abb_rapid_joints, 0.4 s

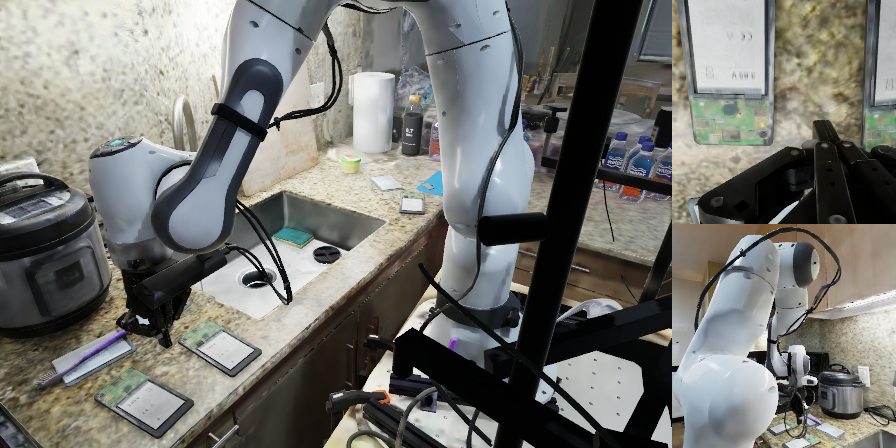R joints 4 18 27 -133 -18 148 51, 439 277 52, 0 0 -100, 9 100 0, 0. Camera -89 639 577, 42 -78 -47, -88 -48 0
MoveAbsJ [3.8,17.6,27.2,-133.0,-17.5,147.8,50.6], vmax, fine, tool0;
g_MoveTo 0.3;

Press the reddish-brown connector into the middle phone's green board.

MoveAbsJ [-0.6,10.9,28.8,-139.4,-11.6,148.5,44.0], vmax, fine, tool0;
g_MoveTo 0.0;
